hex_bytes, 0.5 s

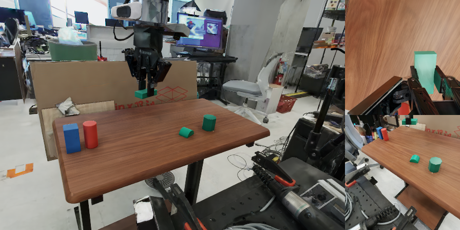R -59 160 526, -1 100 -2, 82 -1 -58, 28. Camera 275, 3 40 92, 100 -8 0

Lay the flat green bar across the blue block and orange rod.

53978C7E97FB8089A3FFF
